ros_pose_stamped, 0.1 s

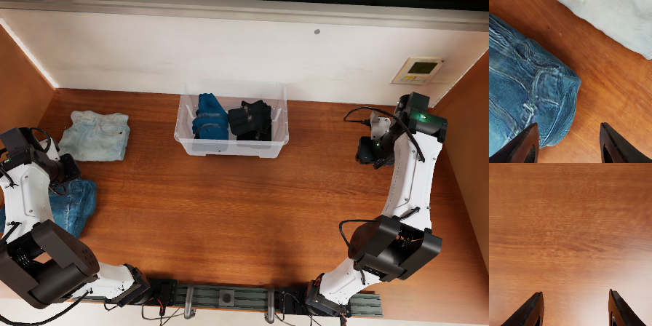R 369 -365 237, 24 1 -97, 2 -100 -1, 41. L 291 487 176, 33 26 -91, 60 -80 -1, 41. Camera -1 -30 893, 45 1 -89, 5 -100 2
right_pose: {position: {x: 0.3693, y: -0.3654, z: 0.2371}, orientation: {x: -0.993, y: -0.009, z: -0.121, w: 0.004}}
right_gripper: {position: 0.0408}
left_pose: {position: {x: 0.2911, y: 0.4870, z: 0.1759}, orientation: {x: -0.927, y: -0.310, z: -0.200, w: 0.072}}
left_gripper: {position: 0.0415}

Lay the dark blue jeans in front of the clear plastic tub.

right_pose: {position: {x: 0.3687, y: -0.3651, z: 0.2361}, orientation: {x: -0.992, y: -0.009, z: -0.122, w: 0.003}}
right_gripper: {position: 0.0422}
left_pose: {position: {x: 0.2725, y: 0.4976, z: 0.1829}, orientation: {x: -0.922, y: -0.319, z: -0.210, w: 0.061}}
left_gripper: {position: 0.0421}
